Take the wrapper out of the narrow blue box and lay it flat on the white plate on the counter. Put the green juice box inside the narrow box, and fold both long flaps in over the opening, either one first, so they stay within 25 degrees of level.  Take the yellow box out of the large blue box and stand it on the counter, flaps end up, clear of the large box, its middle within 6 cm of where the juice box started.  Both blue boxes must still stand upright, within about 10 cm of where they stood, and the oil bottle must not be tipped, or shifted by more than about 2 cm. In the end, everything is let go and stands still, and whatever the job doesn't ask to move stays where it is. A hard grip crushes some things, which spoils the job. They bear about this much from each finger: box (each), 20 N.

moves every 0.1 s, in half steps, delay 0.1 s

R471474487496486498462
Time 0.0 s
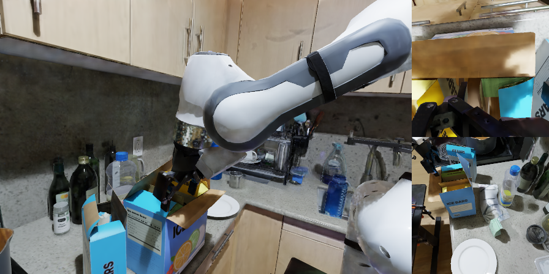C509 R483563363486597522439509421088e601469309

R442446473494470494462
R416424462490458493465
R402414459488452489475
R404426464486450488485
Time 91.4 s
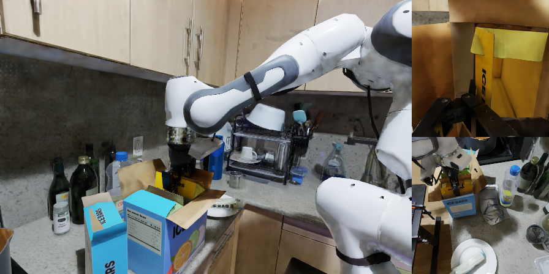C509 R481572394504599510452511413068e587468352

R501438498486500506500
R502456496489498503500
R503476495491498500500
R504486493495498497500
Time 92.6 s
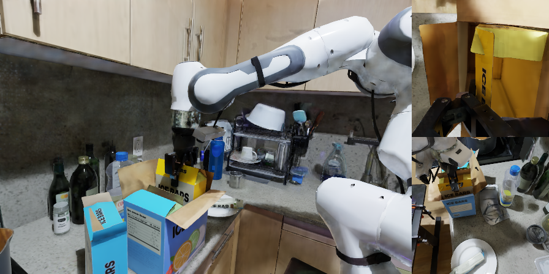C509 R482562394501600501451501413068e593469355

hold
hold
hold
hold
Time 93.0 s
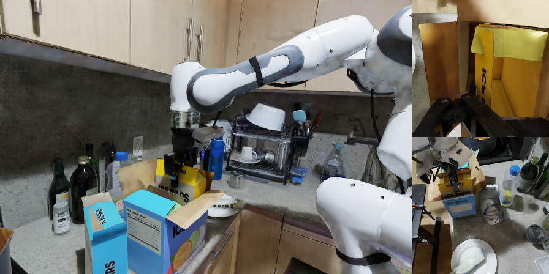C509 R482562394501600502451502413068e592469355

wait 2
R500468500
R500436500
R499394497
R499368497
R504350497
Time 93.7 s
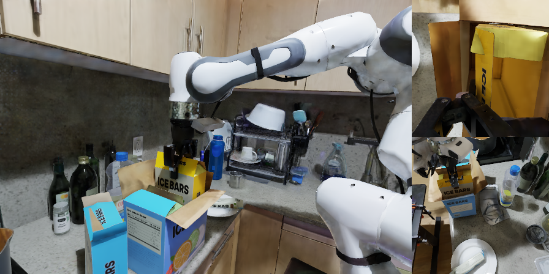C509 R481554394502600502452503412068e593469355

R506344501
R508344502e499494481
R505344503e485490474
R506346506
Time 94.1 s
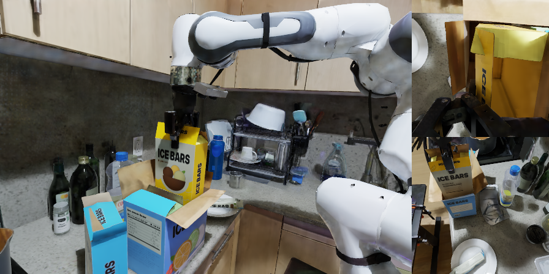C509 R481531393500600501452501412068e594469354

R506346510
R514356533504500497500
R522364553505498496500
R530404575505496496500
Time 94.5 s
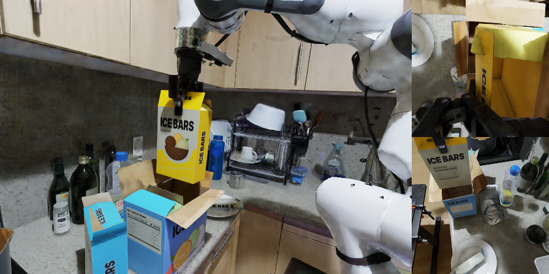C509 R482508393499600500453499412068e591468352

R538438591503496495500
R541466597503496495500e456492481
R533482574503498495500e466494484
R532494576503502495500
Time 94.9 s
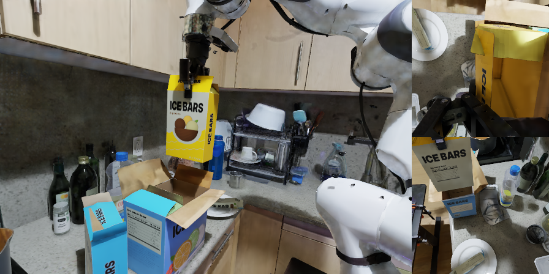C509 R487498404500600500456500410068e586467350

R533504582503504495500
R539510596503504495500
R534510580505504496500
R528522579504508497500
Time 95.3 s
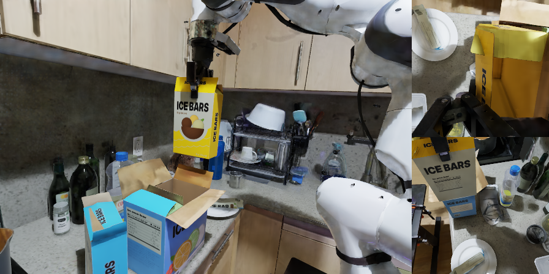C509 R492498414501600500456500410068e583467350

R521536579504512497500
R518552589505514498500
R513544577505512498500
R506558569505516498500
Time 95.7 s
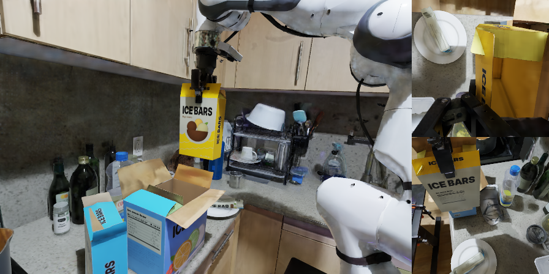C509 R495502423502600499453500412068e580467349

R500572564504518500500
R498590567504522500500
R502576556504518500500
R498580554505520498500
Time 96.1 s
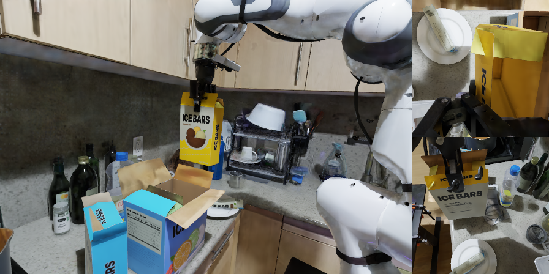C509 R494510430501600499447500415068e576467348

R493584555504522500500e436502470
R488596560504526500500e412506464
R496582554505522496500
R495586556506520494500
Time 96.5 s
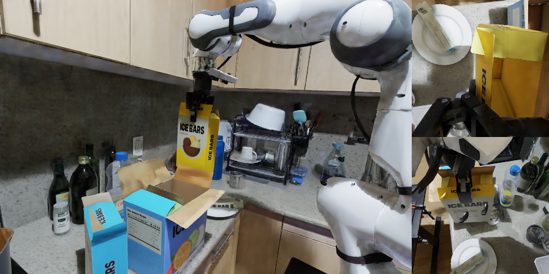C509 R491520434499600498440498420068e570467345

R488586560508520493500e403520477
R485596565507522495500
R494582558507518495500
R491584559505516496500
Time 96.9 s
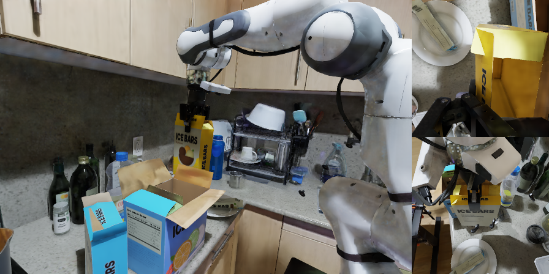C509 R487530438500600499434499425068e558469341

R483584557504516497500
R477588560505518498500
R487570554505516498500
R482570554506516497500
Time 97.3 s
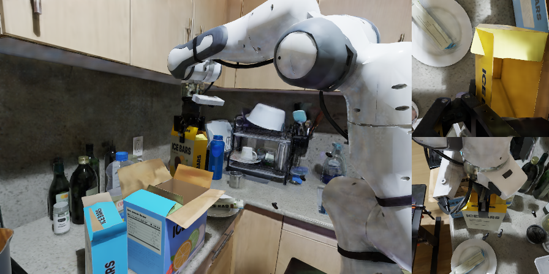C509 R482541442500600499429500429068e547473341

R475570555504516497500
R466576559504518500500
R477560556505516498500
R483568552505516498500
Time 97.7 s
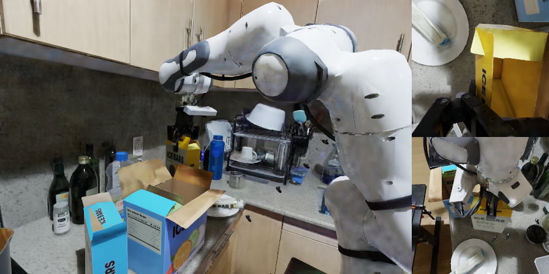C509 R477551445501600499426500432068e539478343

R486570547505514498500
R491558543504514500500
R500558538504512500500e487516525
R507554533504512500500e495510522
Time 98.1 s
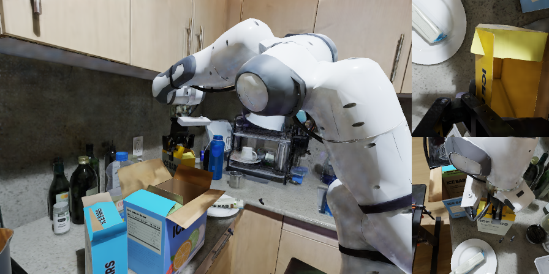C509 R473560448502600500425501434068e533482344

R512548529504510502500
R516542525502510501500
R517538523501510503500
R516534520503510504500
